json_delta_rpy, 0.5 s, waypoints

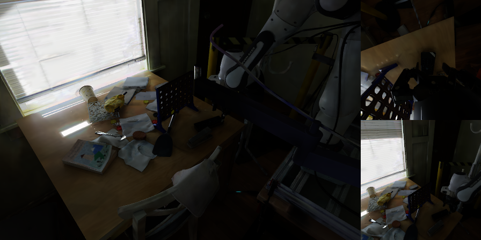R 460 66 67, 4 9 -100, -93 37 0, 78. Camera -19 880 784, 52 -57 -63, -73 -68 1

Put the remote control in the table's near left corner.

{"arm": {"position": {"x": 6.0, "y": 4.5, "z": -47.5}, "rotation": {"roll": 7.8, "pitch": -3.2, "yaw": -0.3}, "grip": 0.87}}
